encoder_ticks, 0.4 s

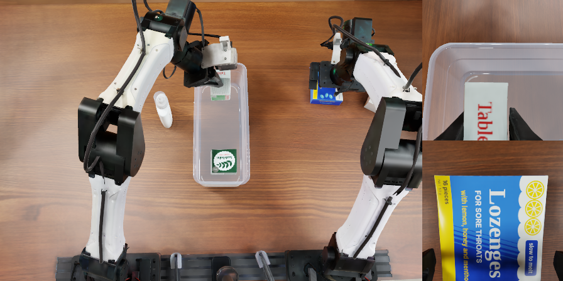R joints -6 124 90 -39 0 -2, 467 -301 40, 27 -3 -96, -9 -100 0, 94. L joints -19 134 119 -64 36 69, 442 3 122, -4 -61 -79, -100 2 3, 28. Camera 31 27 911, 30 0 -95, -2 -100 0
1982,3460,3071,1599,2048,2023,94,1833,3572,3398,1322,2458,2837,28

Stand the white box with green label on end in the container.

1981,3469,3036,1627,2042,2018,94,1830,3584,3380,1356,2454,2835,24
